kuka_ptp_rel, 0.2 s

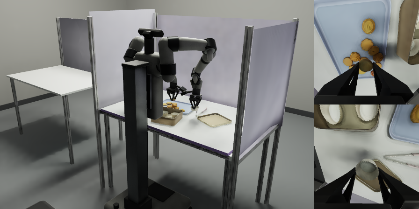R joints -87 36 -112 -103 24 29 -46, 352 -146 96, -18 -6 -98, 94 29 -19, 55. L joints -48 42 -71 -115 -11 63 -59, 430 100 86, 0 -2 -100, -100 -3 0, 36. Torso joints 640. Base. Camera -1313 -1148 819, 73 59 -34, 63 -78 0

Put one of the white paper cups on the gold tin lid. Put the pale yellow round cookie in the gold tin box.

R: PTP_REL {A1 0.49, A2 0.89, A3 0.12, A4 2.96, A5 -1.48, A6 -3.16, A7 -1.57}
R: GRIP(53.7)
L: PTP_REL {A1 0.03, A2 4.88, A3 -2.44, A4 -6.28, A5 0.10, A6 0.06, A7 2.49}
L: GRIP(32.2)
